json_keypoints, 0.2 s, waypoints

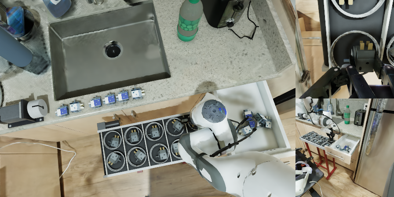R 589 22 -100, 9 1 -100, -15 99 -1, 36. Camera 444 181 850, 26 5 -97, -4 -100 -6
{"arm": {"points": [578.6, 21.4, 19.1, 593.4, -5.4, -100.2, 585.2, 49.6, -100.6]}}

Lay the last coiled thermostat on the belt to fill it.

{"arm": {"points": [572.9, 22.5, 14.0, 585.2, 13.0, -105.4, 582.4, 33.1, -105.6]}}
